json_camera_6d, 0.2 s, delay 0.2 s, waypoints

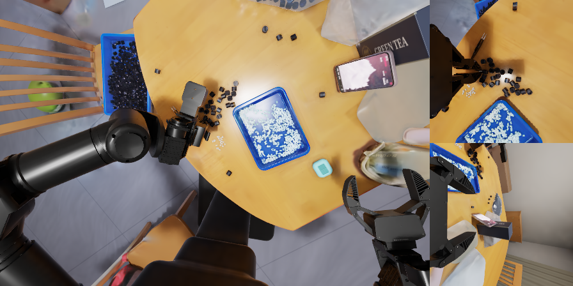R 335 47 459, -14 -98 13, 96 -17 -23, 94. L -42 -56 693, 20 -21 96, 93 36 -11, 2. Camera 695, -20 21 -96
{"right": {"position": [0.335, 0.047, 0.459], "rotation": [-0.248, -0.091, -0.964, 0.958, -0.171, -0.231], "gripper": 0.094}, "left": {"position": [-0.042, -0.056, 0.693], "rotation": [0.324, -0.907, -0.269, 0.925, 0.363, -0.110], "gripper": 0.002}}

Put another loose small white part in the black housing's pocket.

{"right": {"position": [0.335, 0.047, 0.459], "rotation": [-0.248, -0.091, -0.964, 0.958, -0.171, -0.231], "gripper": 0.094}, "left": {"position": [-0.043, -0.056, 0.693], "rotation": [0.330, -0.904, -0.270, 0.923, 0.369, -0.108], "gripper": 0.000}}
